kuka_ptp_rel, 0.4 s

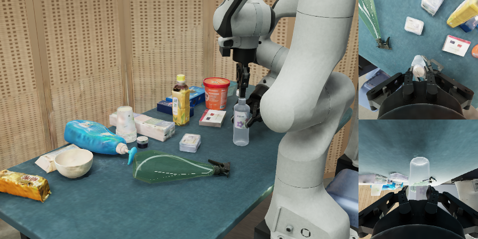R joints 13 16 -12 -149 86 114 -28, 379 -57 86, 3 89 -45, -100 2 -1, 52. L joints -10 -3 -28 -137 -1 134 -127, 383 -51 198, 1 1 -100, 70 -72 -1, 30. Camera -382 1086 654, 63 -68 -38, -73 -68 0

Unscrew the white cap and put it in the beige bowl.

R: GRIP(12.4)
L: PTP_REL {A1 0.10, A2 -0.01, A3 -0.02, A4 -0.09, A5 -0.43, A6 0.10, A7 0.04}
L: GRIP(0.1)
